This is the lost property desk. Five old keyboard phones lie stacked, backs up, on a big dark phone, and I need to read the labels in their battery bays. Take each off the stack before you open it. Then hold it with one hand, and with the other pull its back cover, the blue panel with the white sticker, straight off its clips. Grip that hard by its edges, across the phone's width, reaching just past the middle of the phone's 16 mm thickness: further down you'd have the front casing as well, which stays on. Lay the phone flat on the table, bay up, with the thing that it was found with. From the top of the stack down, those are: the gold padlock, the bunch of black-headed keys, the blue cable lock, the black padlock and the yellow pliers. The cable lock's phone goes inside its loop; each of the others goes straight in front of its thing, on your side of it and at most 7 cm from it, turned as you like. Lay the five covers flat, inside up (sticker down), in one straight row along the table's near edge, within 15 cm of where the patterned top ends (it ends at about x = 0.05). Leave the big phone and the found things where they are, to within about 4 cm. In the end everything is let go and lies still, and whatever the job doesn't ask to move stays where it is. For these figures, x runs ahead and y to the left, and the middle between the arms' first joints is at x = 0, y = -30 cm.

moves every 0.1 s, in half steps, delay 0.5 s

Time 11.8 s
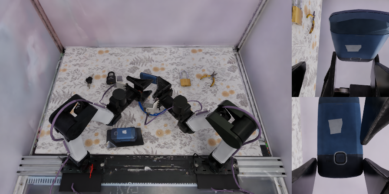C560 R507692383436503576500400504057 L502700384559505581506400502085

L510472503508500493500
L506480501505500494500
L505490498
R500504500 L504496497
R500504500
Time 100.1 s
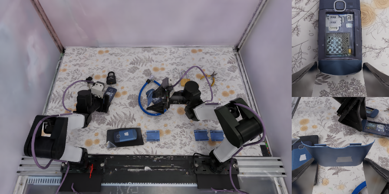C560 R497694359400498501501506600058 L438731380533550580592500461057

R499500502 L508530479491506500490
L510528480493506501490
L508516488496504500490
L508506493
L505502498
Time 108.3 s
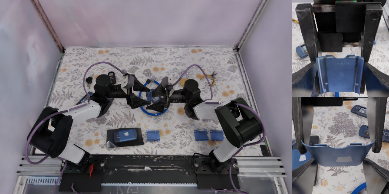C560 R496692359400498499499505600058 L502683359600497497497503400058

R522500500500500500527 L496500500
R540500500 L491500500
R567500509499506497500 L485500499
R584504511496510494500 L481500497
R599508530492524485500 L493512487494500504490
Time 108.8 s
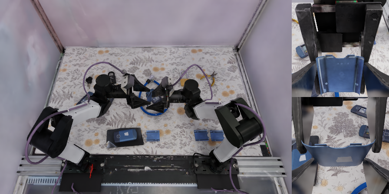C560 R496692359400498499499505600070 L502683359600497497497503400058

R607510550487534478500 L506520479489498508490
R610514567481540470500 L536546460477494524490
R611514581477544466500 L560568443469490538490
R611520586473544461500 L580590431467488560490
R613532582469544460500 L581600438472486573490
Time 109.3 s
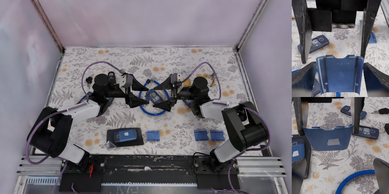C560 R506688364400498506506500600085 L500684360600497497497503400058

R598540563468536461500 L575606449483486590490
R581548548466528465500 L569624452490490603490
R550560521467516477500 L558644447501498617490
R528560503472508484500 L548648441512508623490
R513554491479502492500 L532640442524518620490
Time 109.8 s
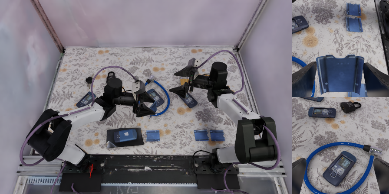C560 R528680381407512534534498594085 L509694350599515496498485401058

R505540494485500495500 L521632446531526616490
R504532497488500496500 L494612463528522591490
R504530500490500497500 L475594478523516565490
R504524502492500498500 L455568491515508541490
R502514501 L470542505511502522490
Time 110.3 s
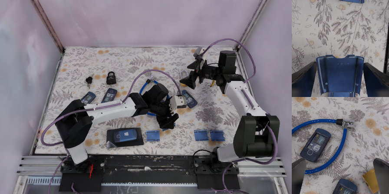C560 R540681389416529546548500588085 L529714339574567492505484401058

L491522504510502507490
L498520499505504503490
R500496500 L499518497504504502490
R500496500 L502514496
R500496500 L502512496
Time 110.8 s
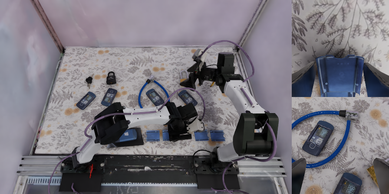C560 R541686389417533544548504588085 L531734332535594494497495400058

R500496500 L502510496
R500496500 L502510496
R500496500 L502510496
R500496500 L502510496
R500496500 L502508496
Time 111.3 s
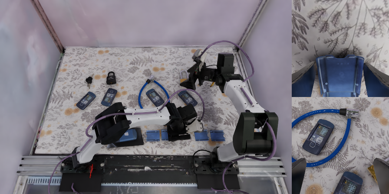C560 R541686389417534544548505588085 L530735333533594496497497400058

R498496499 L502504496
R498496499
R497496501 L502498496
R497496501 L502498496
R498496499
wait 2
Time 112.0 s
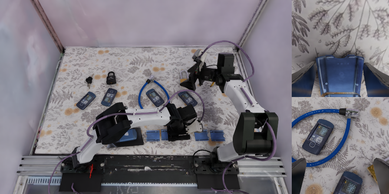C560 R541686389417534544548505588085 L530737333533594497497498400058

hold
L500490500501500498528
L500482500502500496528
L500462500502500492526
L500442500505500487500
L489424508504488479500
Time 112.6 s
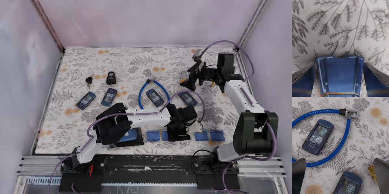C560 R541686389417534544548504588085 L530737333533594497496498400058

L480406517502476470500
L457400536497450458500
L440402557490426448500
L423412576483408440500
L424416583482400435500
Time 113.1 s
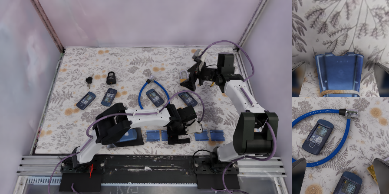C560 R541686389417534544548504588085 L529737332533594497496498400084

R486508488498498499500 L433416578480402429500
R473514477498494499500 L438414574480404425500
R442530446497488496500 L435412575479408422500
R412552417492482494500 L432412576481410418500
R392570396489480490500 L430412576482414417500
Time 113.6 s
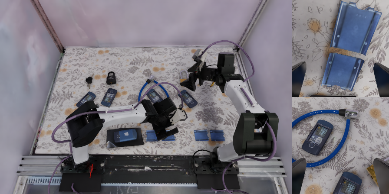C560 R541686389417533544548504588085 L513726338547588508529494404084

R388574394490482488500 L428412576484418416500
R392576398492484489500 L426410575486422412500
R394576404493486487500 L423410576489426411500
R396574409493488487500 L420408574493432411500
R395572411496490487500 L417406575497436409500
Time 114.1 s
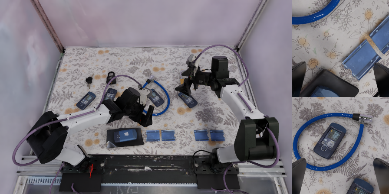C560 R531687381413534537540502592085 L492719350563570534571466439084

R397572412497490487500 L415404571503442410500
R396576413498492486500 L413402570509446408500
R396590418497492485500 L411398569513450408500
R396604418495494484500 L409394568519454409500
R416602435497498485500 L418400559523462420500
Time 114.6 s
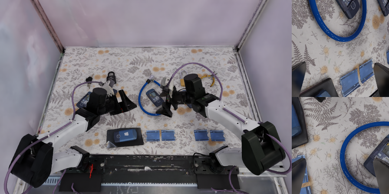C560 R506698357410540517521504598085 L473711362562547563569429485084

R433592450499500488500 L427404551525470428500
R463560484503506495500 L458410530528484449500
R481538502504508497500 L476420517526492466500
R495522511503510499500 L492434503522500482500
R501522507501508498500 L496450498519500489500
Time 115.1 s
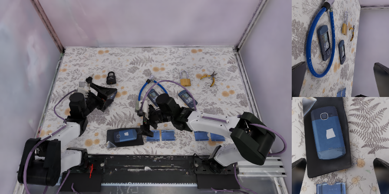C560 R483710335411546501504504600085 L454704375546522586529405509084

R504526505500506496500 L495464497514500494500
R506528501499506493500 L494470499512500495500
R509532500499506493500 L494476499510500498500
R509532500497506492500 L496484500507500499500
R507530499497504492500 L498490499
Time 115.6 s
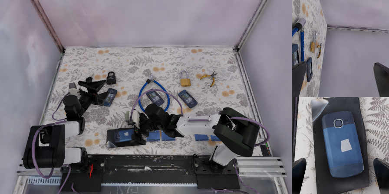C560 R475717331412547501503503600085 L448697381540506592504400505084

R508524497498502495500 L501494498
R504512497
R503504499
hold
R497496501
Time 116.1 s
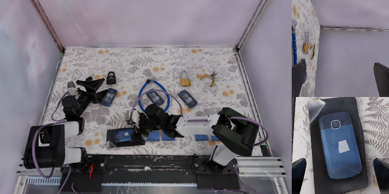C560 R475718332412548503505503600085 L447693381540500592502400500084

L500504500
L500504500
L500504500
L500504500
L500504500
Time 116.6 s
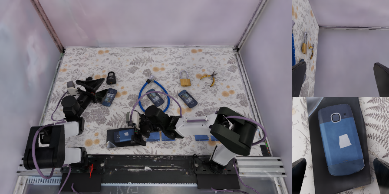C560 R476721331413550503506503600085 L447692381540499592502400498084

R500498500500496500500 L500504500
R501498503500492500500
R504504505500484500500
R508510506502474501500
R508526511502470501500
R508536511504468502500
R500536504503472504500
R494526504505478507500
R489510504506484510500
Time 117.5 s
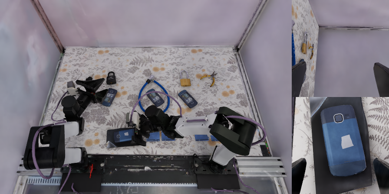C560 R476721331413549500502504600085 L447692381540499592502400498084

R488500505506488510500
R494498504504492506500
R498498504503496504500
R500500504
R500500504
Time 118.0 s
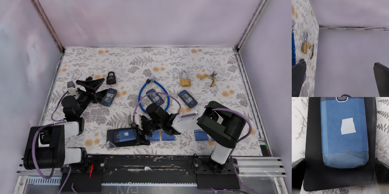C560 R479731332415551488489505599085 L447692381540500592502400499084

R502500505
R503500504
hold
hold
hold
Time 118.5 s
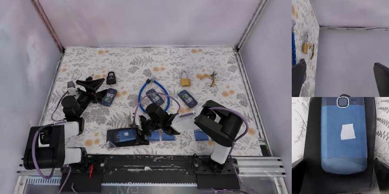C560 R477730332414549487486503599085 L447692381540500592502400499084

hold
hold
hold
R501500498498500499460
R500502500498500499460
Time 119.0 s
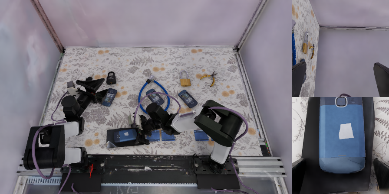C560 R477730332413548487486502599085 L447692381540500592502400499084

R500502500498500499460
R500502500498500499460
R500502500498500499460
R500502500498500499460
R500492500502500501490
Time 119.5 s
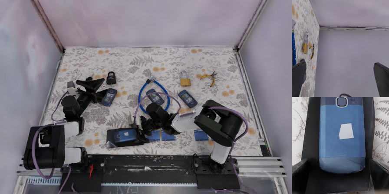C560 R477730332413548486485502599065 L447692381540500592502400499084

R500484500503500504490
R500460500507500508490
R500436500511500514490
R504414509520502522490
R505396521530504529490
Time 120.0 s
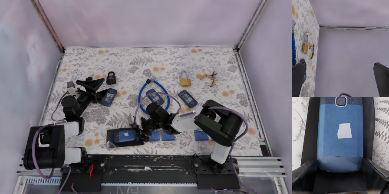C560 R477730332413548486485502599057 L447692381540500592502400499084

R524400550552510531490
R536408579569518533490
R548416605587526528490
R551412620599532526490
R552404627609536519490
R554396633614538515490
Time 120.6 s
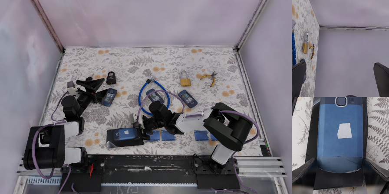C560 R479722333411543489486495599057 L447692381540500592502400499084

R557390635618542506490
R561386636620546498490
R566384635620550489490 L519500498500502500500
R572388633617554481490 L538502497500504500500
R574400623607556474490 L584502493499510502500
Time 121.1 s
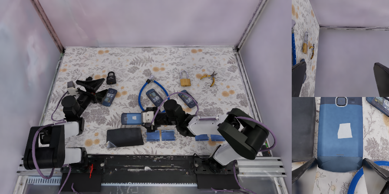C560 R489714348408535518500454589057 L447692381540500592502400499084

R574400614600556470490 L622504490499514502500
R556400584580544480490 L645504493500514504500
R540398563565534491490 L648504501500510504500
R524404537547522504490 L644494513505506503500
R515416523536516509490 L643486514508504502500
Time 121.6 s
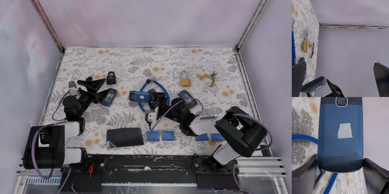C560 R499704369418521553507411545057 L450692380542500591502400499084

R512428515526512511490 L626484526509502500500
R511436514520510513490 L611474534511500496500
R509438513520510514490 L578470553512494495500
R509438513520510514490 L556472562512492495500
R508442511518508514490 L540474558510492494500
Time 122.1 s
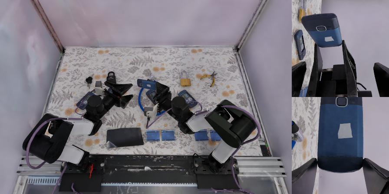C560 R506701380432514572495401514057 L482696374558504581506400501084

R505454507514506512490 L536476552510494494500
R504468502510504507490 L529476540509496496500
R503480499504502505490 L524478532507496495500
R499488497 L517478520507498495500
R497494496 L513482514506498496500
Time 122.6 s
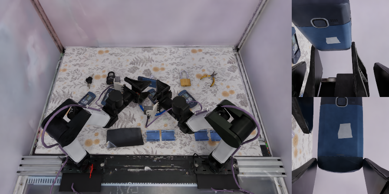C560 R506697382434509574496400509057 L501697380561504579507400500084

R497494496 L511486510506498496500
R497498496 L509482509506498496500
R496502498 L509482509506498496500
R496506498 L509480509506498496500
R496508498 L507482508505498496500
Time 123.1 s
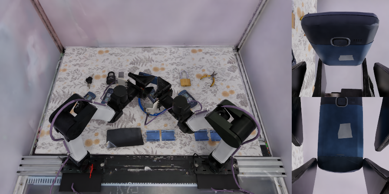C560 R507693383436503576500400504057 L504696386560502580506400498084

R498510499 L504488506
R500508500 L502496501
R500506500
hold
hold
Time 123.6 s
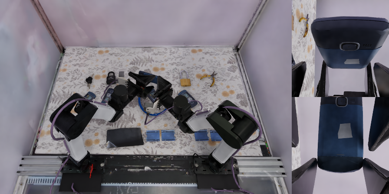C560 R507691383436501577501400503057 L505695387560501580506400497084

hold
hold
hold
L500500500
L502500501
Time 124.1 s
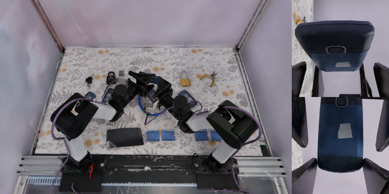C560 R507692383436503577500400504057 L505694388559500581505400496084

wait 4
L502502501498500499460
L500502500497500501460
L500504500497500501460
L500498500500500500460
L500498500500500500460
L500498500500500500460
R502502501 L499498497
R503502504 L497498496
R507504508 L495498493
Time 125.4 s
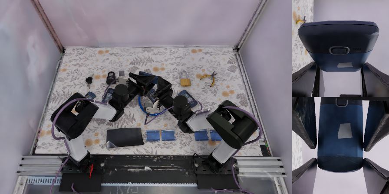C560 R507692383436503577501400504057 L505694388559500581505400497058

R508502511 L490498488
R512502517 L488498485
R514502521497500501490 L486500479
R514502521492500503490 L484498478505502498490
R519502521486502506490 L484498478508502497490
R520500522480506508490 L489496478513504496490
R525498522478510509490 L492492480516506495490
R526498520478512507490 L495492484516506495490
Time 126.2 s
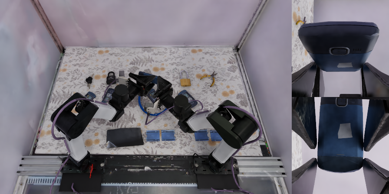C560 R507692383434503575501400504057 L505694388558500581505400497058

R526506520481512506490 L496500487514504498490
R515508510486508502490 L495506488511504501490
R508508506491506500490 L495508488507502504490
R508502506496506500490 L494510490504502505490
R507494508 L494512490
